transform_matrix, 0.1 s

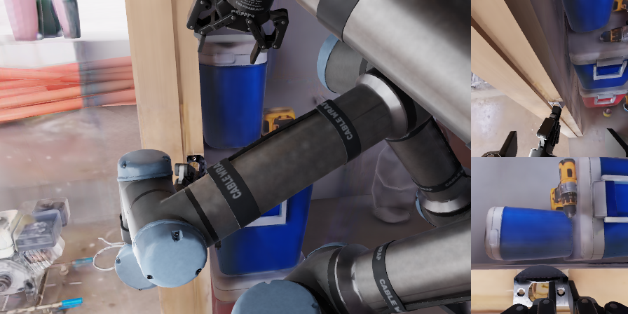R 411 211 80, 82 -57 -2, -3 0 -100, 16. L 297 182 349, 62 4 -78, -27 -93 -26, 88. Camera -346 474 455, 84 -40 -38, -44 -90 -2
right matrix: -0.571 -0.026 0.821 0.411 -0.821 0.002 -0.571 0.211 0.013 -1.000 -0.022 0.080; gripper: 0.016
left matrix: 0.737 -0.272 0.619 0.297 -0.373 -0.927 0.036 0.182 0.564 -0.258 -0.784 0.349; gripper: 0.088

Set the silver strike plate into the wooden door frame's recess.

right matrix: -0.572 -0.025 0.820 0.413 -0.820 0.002 -0.572 0.210 0.012 -1.000 -0.022 0.080; gripper: 0.000
left matrix: 0.736 -0.272 0.620 0.297 -0.373 -0.927 0.036 0.182 0.565 -0.258 -0.784 0.349
